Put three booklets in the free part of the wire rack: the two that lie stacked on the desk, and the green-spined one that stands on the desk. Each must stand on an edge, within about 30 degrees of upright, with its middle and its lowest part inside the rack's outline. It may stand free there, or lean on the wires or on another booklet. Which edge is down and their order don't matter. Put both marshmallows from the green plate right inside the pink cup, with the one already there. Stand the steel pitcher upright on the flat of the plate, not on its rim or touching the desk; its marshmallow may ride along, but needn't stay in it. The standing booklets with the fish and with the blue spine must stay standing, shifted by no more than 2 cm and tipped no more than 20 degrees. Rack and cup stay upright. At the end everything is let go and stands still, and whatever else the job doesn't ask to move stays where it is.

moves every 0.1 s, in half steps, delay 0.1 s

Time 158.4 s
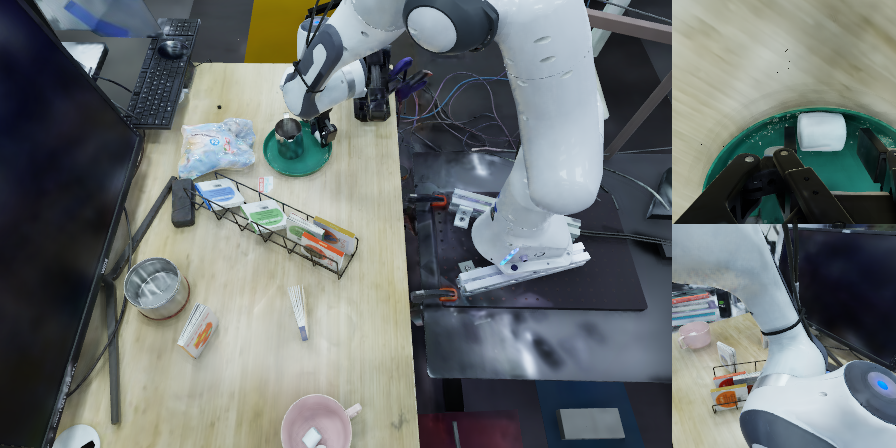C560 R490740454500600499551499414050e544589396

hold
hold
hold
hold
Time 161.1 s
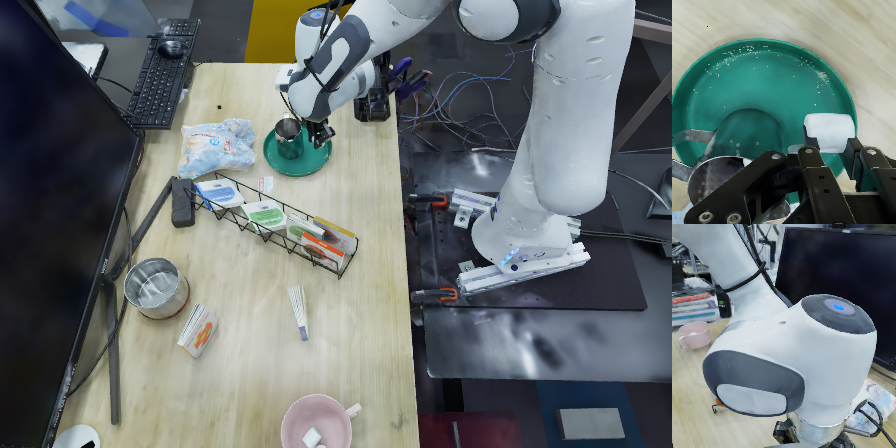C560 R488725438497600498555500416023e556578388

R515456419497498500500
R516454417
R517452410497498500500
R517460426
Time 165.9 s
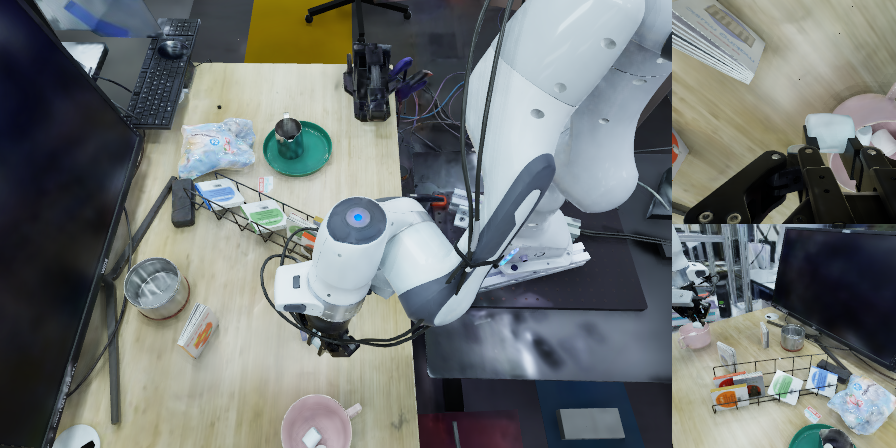C560 R493702303485598485572501431023e580569363

R493526413
R493528410500498500500
R491528403
R493526415500498500500
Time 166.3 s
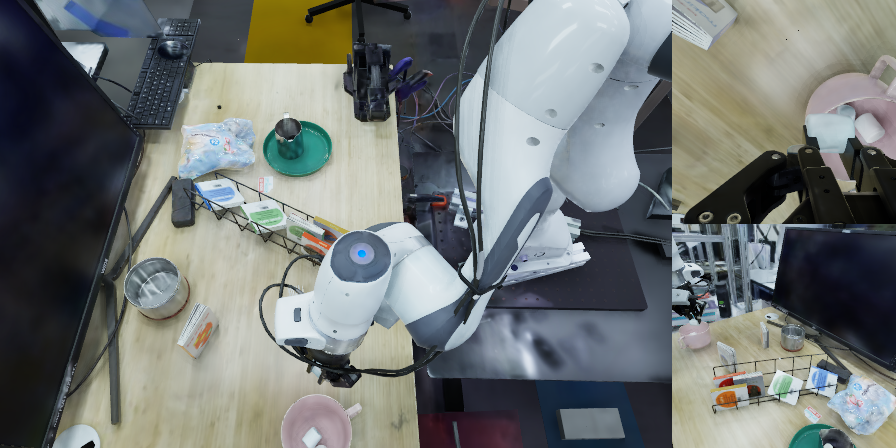C560 R493704291484597484574501432023e575571359

R492526422
R491524432500500500500
R492520438
R493520445500500500500
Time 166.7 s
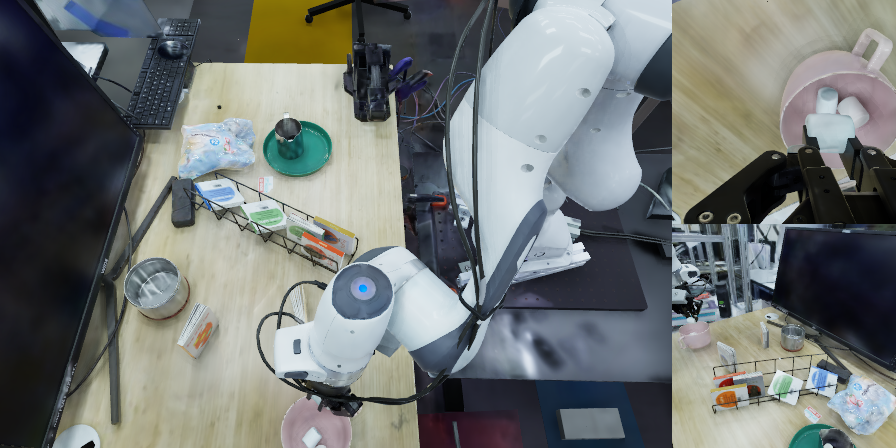C560 R493706282484597483575501433023e571573355

R494518454
R494516459
R494516465501500501500
R494514468
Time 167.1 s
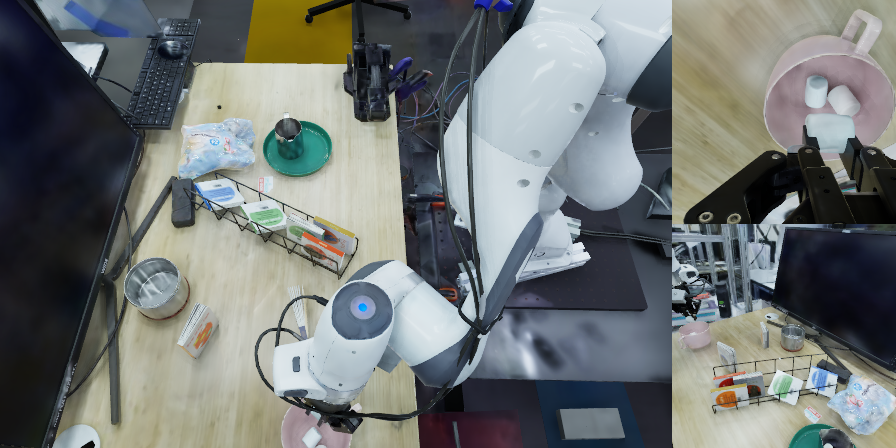C560 R493707276484597482575500434023e569574352

R496514469
R496514469
R493514475
R493514480
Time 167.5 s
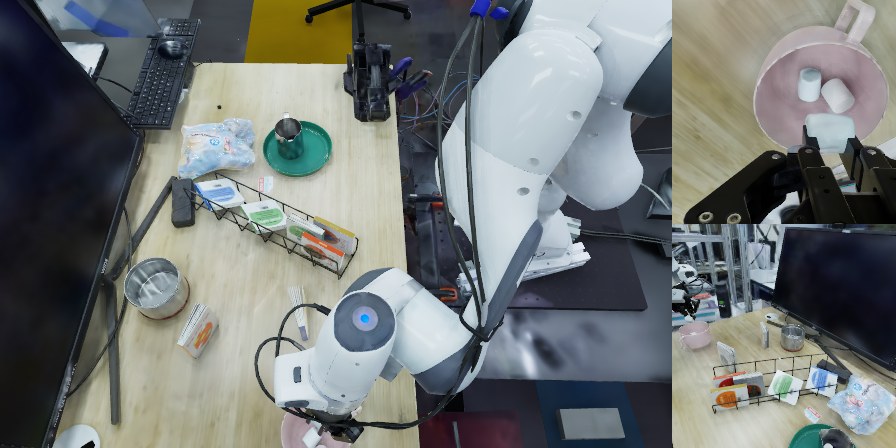C560 R493707273483597481576501434023e568575351

R494512486
R494512489
R495510490
R495510490
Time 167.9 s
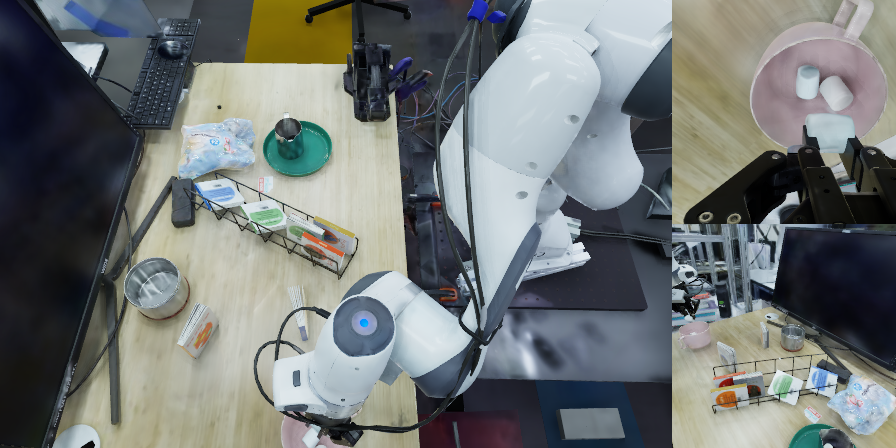C560 R493708272483597482575501434023e567576350

R497510492
R497508494
R497504497
hold
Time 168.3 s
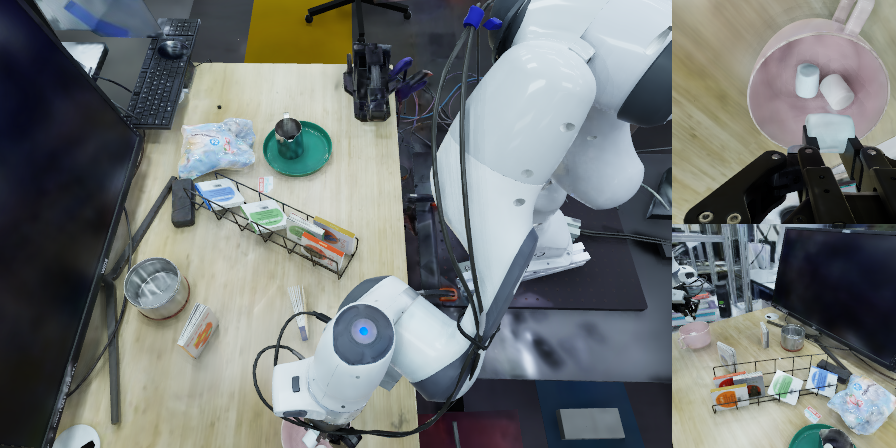C560 R492709271483597482575501434023e566576349

hold
R503498503
R504498504
R504498504
R504498504
R504498504
R504498504
R504498504
R504524504
R503550503
R500574503
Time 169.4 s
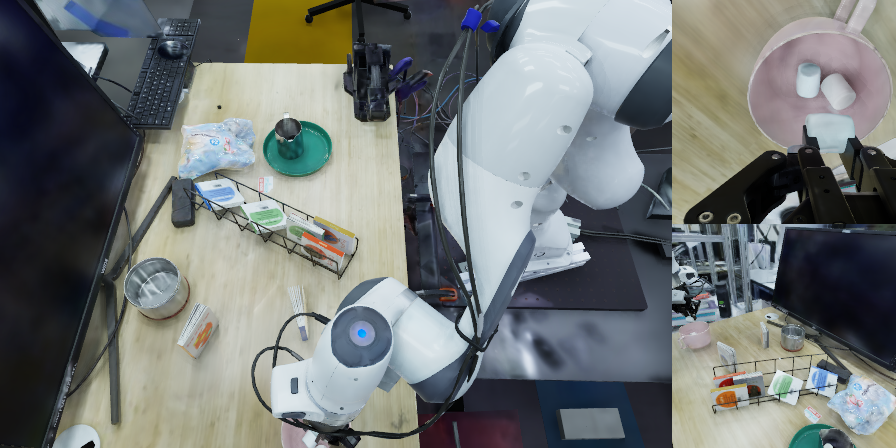C560 R492710271483597483575501434023e565577348

R497586500
R494572495
R491562492494500503500
R490550488494500503500
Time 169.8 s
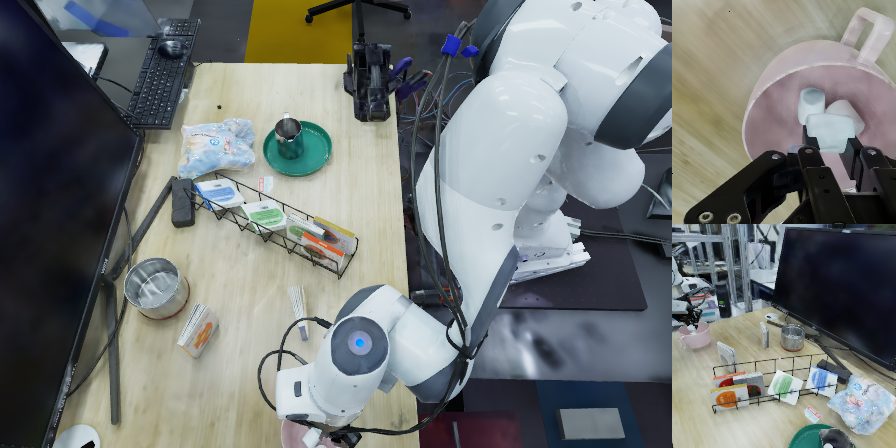C560 R493720273485598485575502434023e561580345

R488544486493500505500
R488538486494500503500
R488532486496500504500
R487528485496500504500
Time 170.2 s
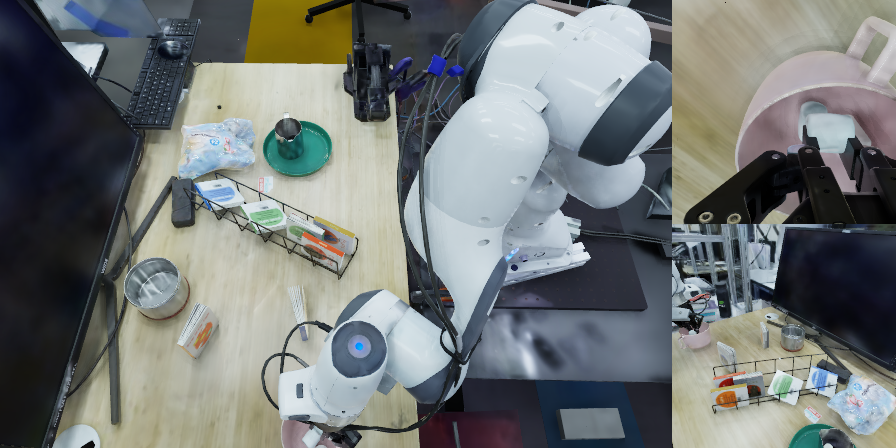C560 R493726273485598485575501434023e558583342

R487526485496500504500
R487526485494500503500
R485526486493500505500
R485524486493500505500
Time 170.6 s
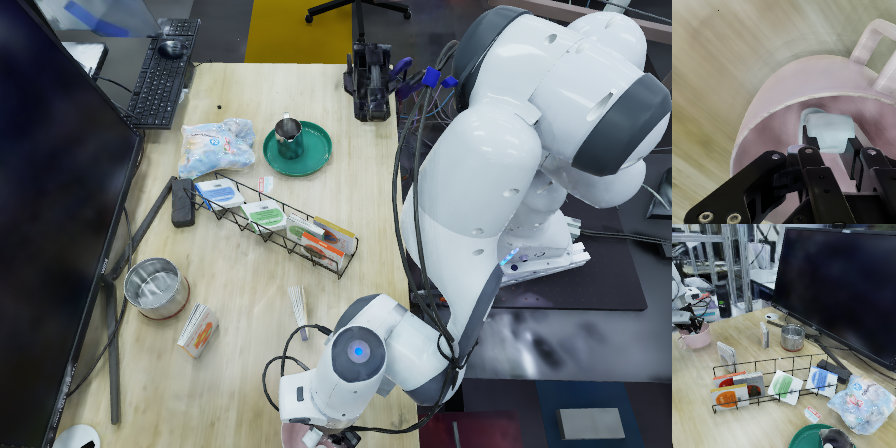C560 R493729273485598485575502434023e557585341

R487518488494500503500
R488514489
R488508489494500503500
R488506489496500504500
